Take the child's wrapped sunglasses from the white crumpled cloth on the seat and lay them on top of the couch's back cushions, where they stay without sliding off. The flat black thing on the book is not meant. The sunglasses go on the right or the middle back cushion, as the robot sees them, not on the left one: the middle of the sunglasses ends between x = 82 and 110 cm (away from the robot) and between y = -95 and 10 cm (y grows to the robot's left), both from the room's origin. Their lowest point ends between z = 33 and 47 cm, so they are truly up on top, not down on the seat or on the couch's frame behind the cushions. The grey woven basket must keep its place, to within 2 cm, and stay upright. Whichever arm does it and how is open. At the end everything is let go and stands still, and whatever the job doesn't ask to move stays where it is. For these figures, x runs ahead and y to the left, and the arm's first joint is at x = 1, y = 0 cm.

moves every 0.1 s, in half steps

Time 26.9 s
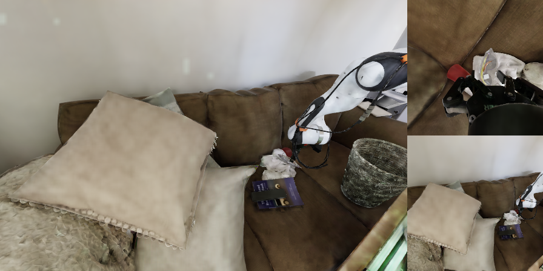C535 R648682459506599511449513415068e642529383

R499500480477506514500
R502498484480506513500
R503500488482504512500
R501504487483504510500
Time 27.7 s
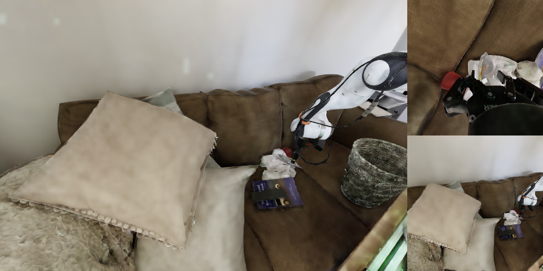C535 R650684456497600497442496419068e650530386

R492520493494498504500
R492522493495498502500
R490522492
R491518494
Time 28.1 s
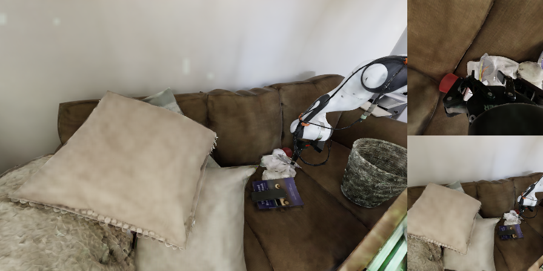C535 R650687456497600496441494419068e651533386

R491518494
R491518494
R491520494
R491518494
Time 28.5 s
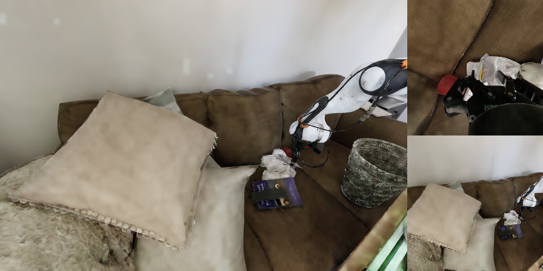C535 R649689456497600495442494419068e651535386

R493512497497498503460
R493506497497498503460
R493502497498498504460
R493500495497498503460
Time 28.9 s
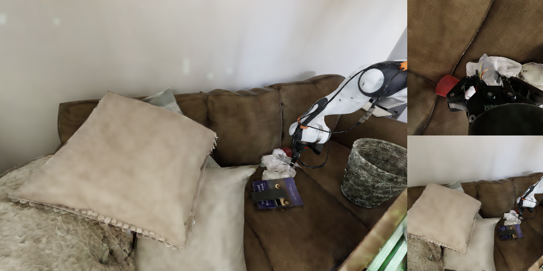C535 R649691456496600495441494419043e651536386

R493500495497498503460
R495500496497498501461
R495500496499498502462
R497500497499498502462
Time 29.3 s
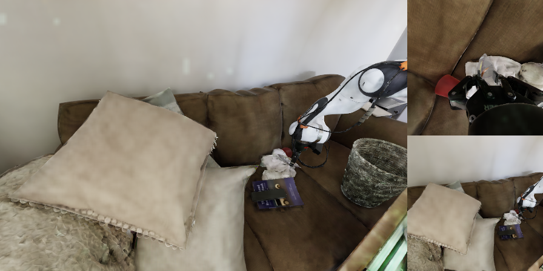C535 R649691456496600495442493419038e651536386

R497500497499498502462
hold
hold
hold
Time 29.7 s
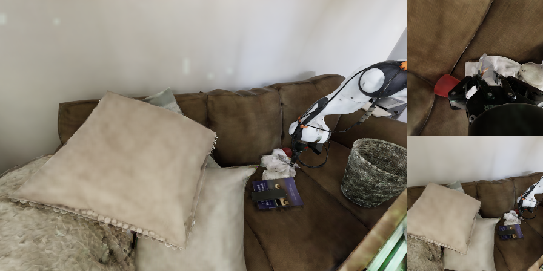C535 R648691455495600494443493418038e651536386

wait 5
R501488498
R501478498
R501460498
R501444498
R502448494
R504458491
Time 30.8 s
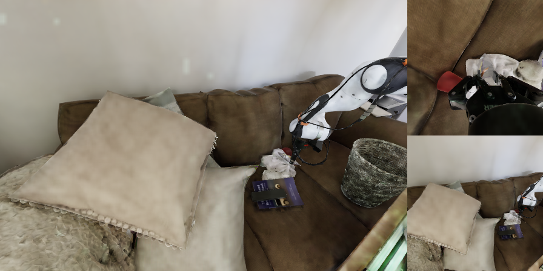C535 R648687457494600495443493418038e651533386

R505470487
R506480485
R508484486
R507486488
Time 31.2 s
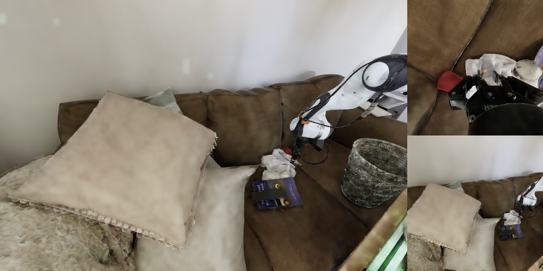C535 R648686456494600494443492418038e651531386

R506486491
R506488496
R504492500
R504496502
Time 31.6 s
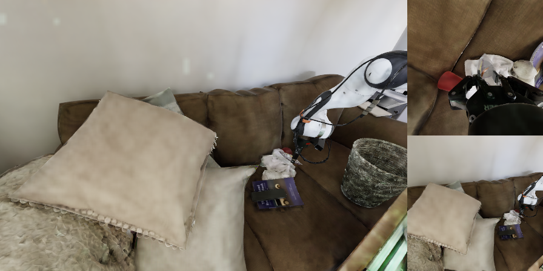C535 R648684455494600494443492419038e651529386

R504502502
R503504503
R503504503
R504504506
R502504505
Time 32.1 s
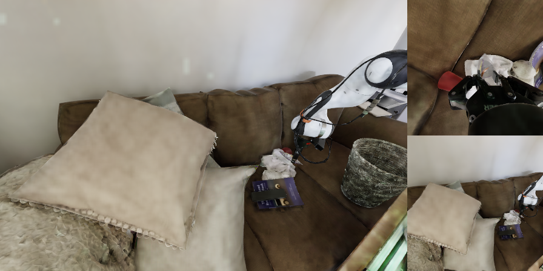C535 R648683455494600494442492419038e651529386

R503504503
R501504503
R501506503
R502506501
R502506501
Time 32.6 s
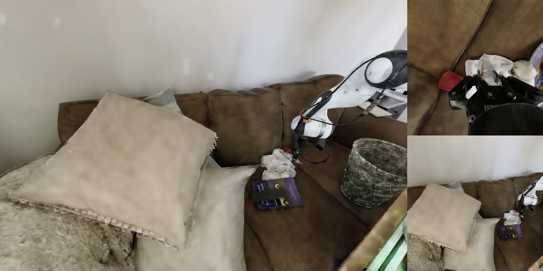C535 R648683455495600494443492418038e651529386

R499504502
R499504502
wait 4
R499476502
R499452502
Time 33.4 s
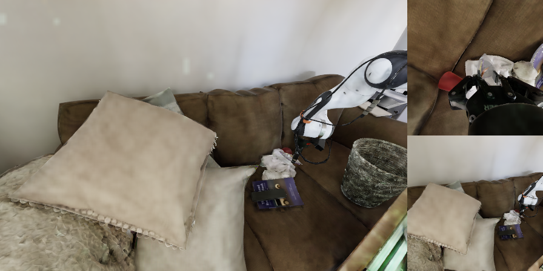C535 R649683455495600495443493418038e651528385

R501414498
R500380494
R500346485501498498490
R499322476501494498490
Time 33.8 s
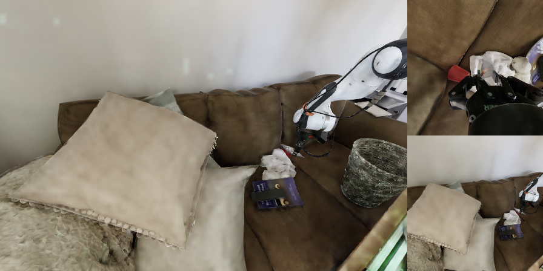C535 R649670460495600499444496417038e652519383

R494308472505486498490
R491302470510482497490
R485304472514476497490
R483308478517472496490
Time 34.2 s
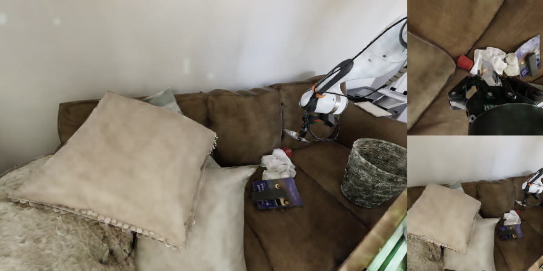C535 R647644463497600506452504413038e652500375

R479314489521468496490
R476320501526466495490
R469328513528464496490
R464336524530464495490
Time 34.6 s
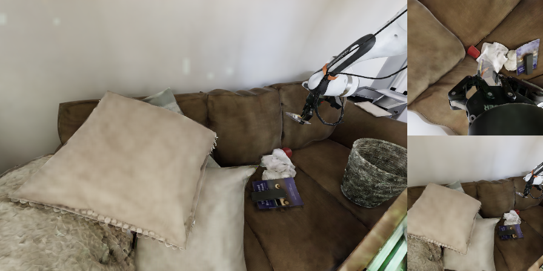C535 R642618469497598520467518407038e652485364

R456346538530462495490
R448356548530460495490
R439368564532460496490
R433378579532460496490
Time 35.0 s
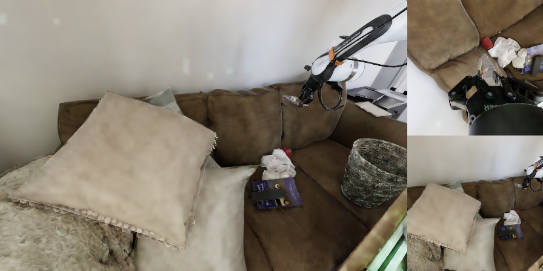C535 R634597478494593536485535407038e653479357

R428392598533460494490
R424406612533460494490
R420426627532462496490
R417446641530462495490
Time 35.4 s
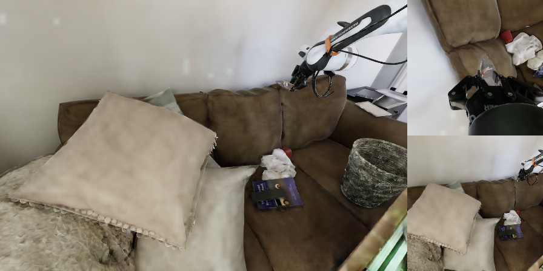C535 R622581493488586550504550414038e652481359

R413472655529464497490
R410492662529466497490
R408518668527470498490
R409536670526472500490
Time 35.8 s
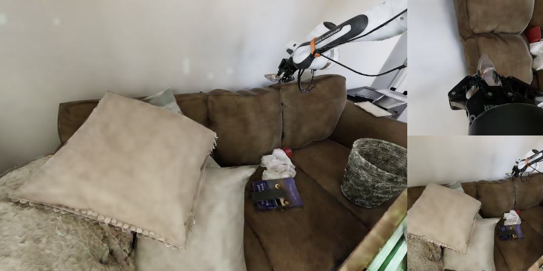C535 R611578510482580557518560422038e651491368

R416558658522478500490
R425572647519482501490
R444580622513488501490
R454576602508494501490
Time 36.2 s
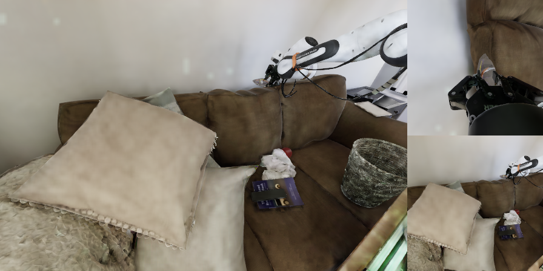C535 R600593528477576561527565429038e647516381

R464550583507496503490
R471520570509498504490
R481484557511498505490
R500500500500500500490
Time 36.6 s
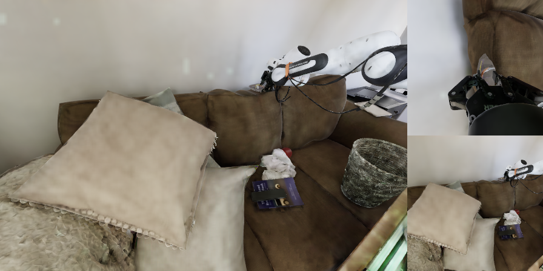C535 R598600532477576561527565429038e645529384

hold
R500502496
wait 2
R498496499502500501490
R497490503504500502490
R496488505
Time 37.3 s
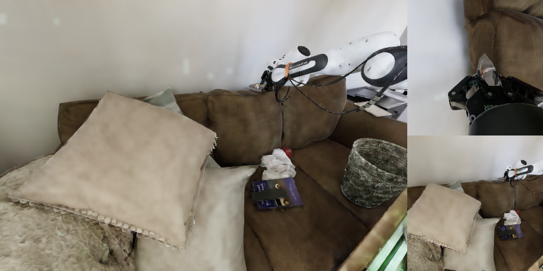C535 R597599532477575562527566430038e645529384

R493488508505498504490
R489488511507498505490
R488488513509498506490
R489494517509498506490
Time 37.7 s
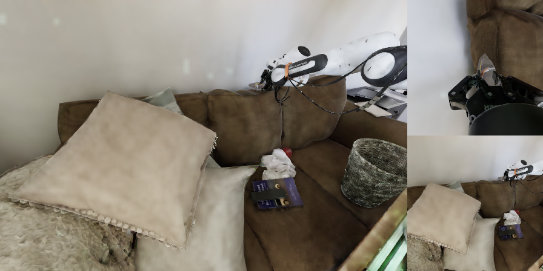C535 R597598533476573564527568432038e645530384

R487498521509498506490
R490498520509498506490
R492502520507498503490
R492504520507498503490
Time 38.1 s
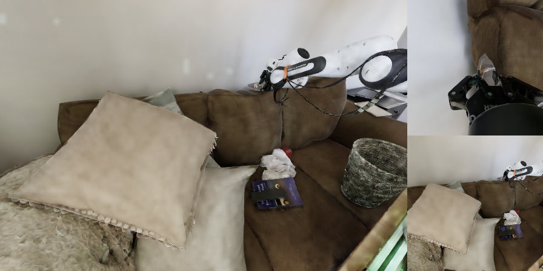C535 R596599534475572565526570433038e645532385

R492506519506498502490
R493508517506498502490
R493514512
R494518510
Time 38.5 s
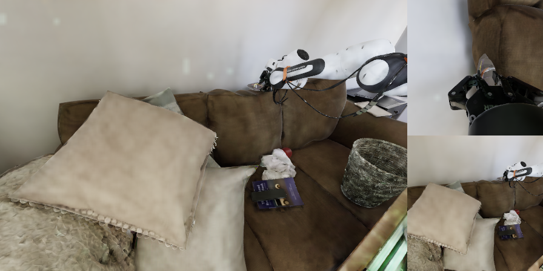C535 R595600535475571566525571434038e645535385

R500500500500500500490
R500500500
hold
hold
R500498500500500500514
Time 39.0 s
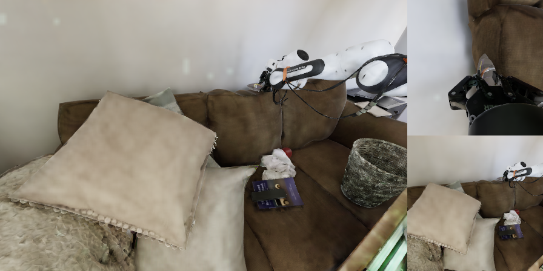C535 R595600535474571566525571434038e644535385

R500496500500500500512
R500492500500500500520
R501494498498500499515
R502492490496500498511
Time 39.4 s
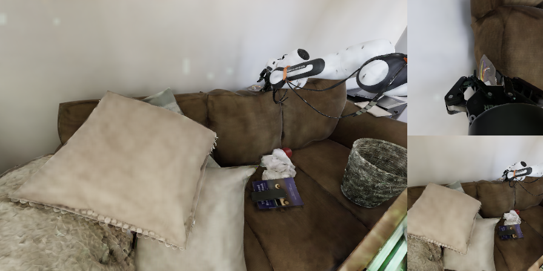C535 R595598536474570567525572435059e645534385

R505488483496500498505
R510468470496500498509
R517452459496500498505
R526426441
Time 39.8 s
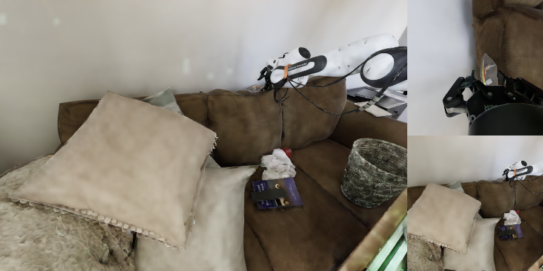C535 R595594534474569568526572436068e645528384

R534408427
R535400419494502500500
R534398412492502499500
R527416418491500501500
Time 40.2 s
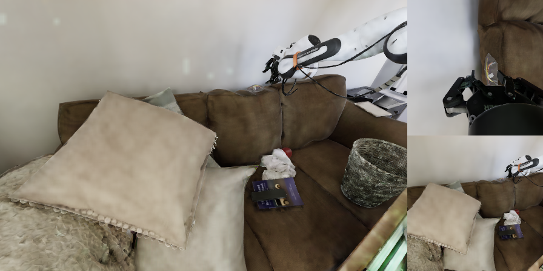C535 R599580528475569568526573436068e648511380

R521434427491500501500
R515462441493500501500
R511484457
R506498470
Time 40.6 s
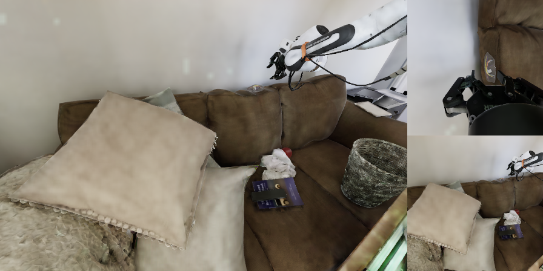C535 R601573522475570567526571435068e650501375

R504502480
R502498486
R503494488
R502492490
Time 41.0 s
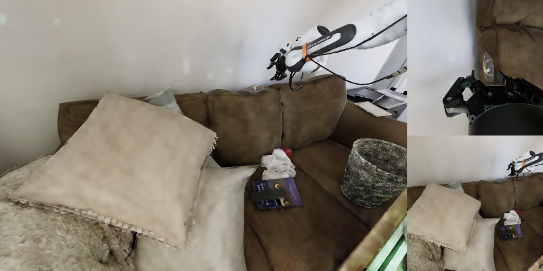C535 R601574521474571566526571434068e651500375

R503492493
R502496496
hold
hold
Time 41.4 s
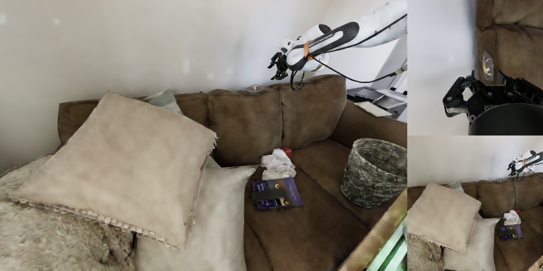C535 R601573520474571566525571434068e652498374

hold
hold
hold
hold
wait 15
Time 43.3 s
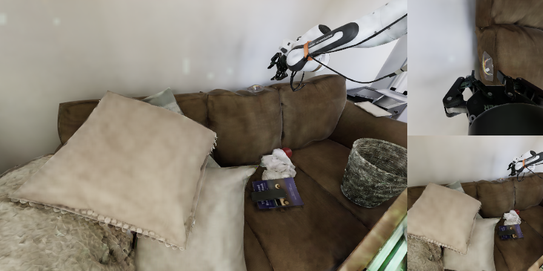C535 R601574520474571566525571434068e652499374

hold
hold
hold
hold
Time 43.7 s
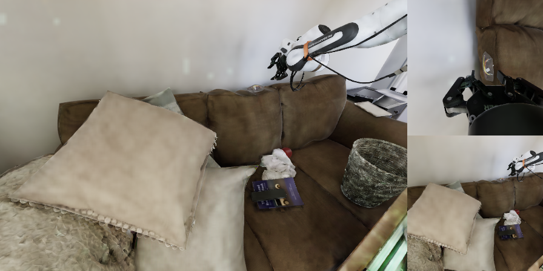C535 R601573520474571566525571434068e652499374

hold
